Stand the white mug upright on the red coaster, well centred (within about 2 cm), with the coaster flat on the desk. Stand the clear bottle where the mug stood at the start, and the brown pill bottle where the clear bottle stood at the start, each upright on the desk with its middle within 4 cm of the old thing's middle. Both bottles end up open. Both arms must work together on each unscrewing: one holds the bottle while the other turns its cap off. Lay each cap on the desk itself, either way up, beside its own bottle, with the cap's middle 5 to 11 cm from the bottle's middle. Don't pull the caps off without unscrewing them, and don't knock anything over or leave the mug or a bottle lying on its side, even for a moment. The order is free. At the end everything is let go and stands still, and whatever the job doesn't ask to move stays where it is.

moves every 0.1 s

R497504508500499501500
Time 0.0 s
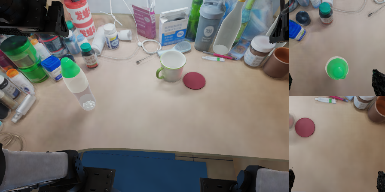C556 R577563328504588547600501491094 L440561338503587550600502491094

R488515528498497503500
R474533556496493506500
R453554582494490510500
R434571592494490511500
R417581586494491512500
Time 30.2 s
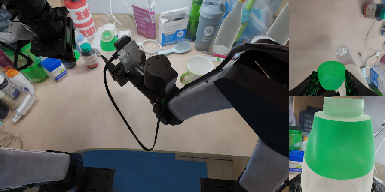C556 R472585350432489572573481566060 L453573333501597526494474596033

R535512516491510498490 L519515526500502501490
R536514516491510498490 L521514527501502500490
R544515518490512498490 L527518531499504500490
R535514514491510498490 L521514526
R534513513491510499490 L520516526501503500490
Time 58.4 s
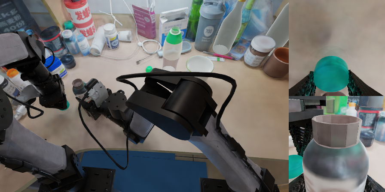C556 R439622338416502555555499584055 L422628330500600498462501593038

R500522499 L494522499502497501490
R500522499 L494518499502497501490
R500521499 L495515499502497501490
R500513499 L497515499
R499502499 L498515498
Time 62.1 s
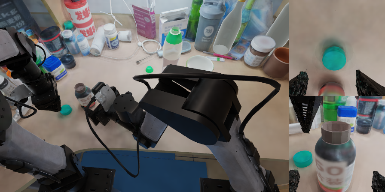C556 R447623332417514554555499584083 L419623328499600497458503591057

R510489493 L497477500503502501500
R511490493498500498500 L496477501503502501500
R511488493 L496477501503502501500
R510487494498500498500 L496478501503502501500
R507488495 L497481501503502501500
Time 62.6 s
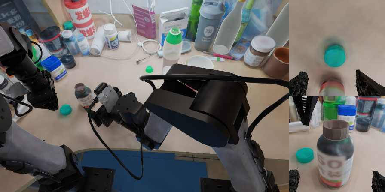C556 R450622330417515554555499584083 L418620327500600497458503591057

R505489496 L498483501503502501500
R505492496 L498485502504502501500
R505493496 L498485503504502501500
R505492496 L498485503504502502500
R503491497 L498485503504502502500
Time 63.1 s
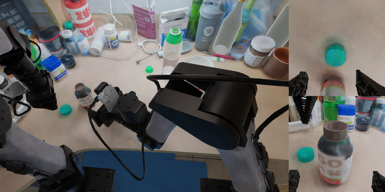C556 R451620329418517554555499584083 L418618327499600497458502591057

R501494498 L499488503504502501500
L499493502
R501504499
R500503499
hold
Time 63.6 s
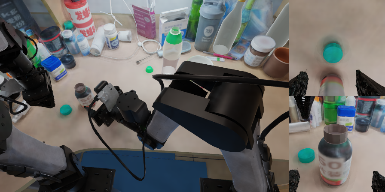C556 R451619329418517554555499584083 L417616327498600500460500592057

hold
hold
hold
hold
hold
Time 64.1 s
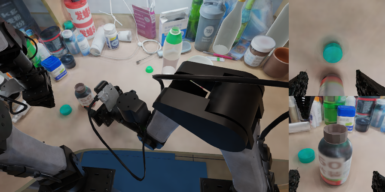C556 R451619329418517554555499584083 L417616328498600500460499592057

hold
hold
hold
hold
hold
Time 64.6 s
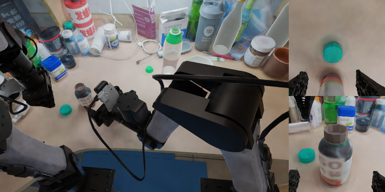C556 R451619329418517554555499584083 L417616328498600500460499592057

hold
hold
hold
hold
hold
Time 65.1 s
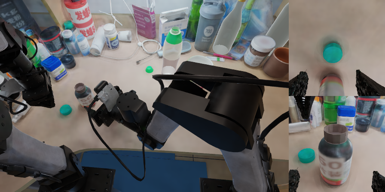C556 R451619329418517554555499584083 L417616328498600500460499592057

done
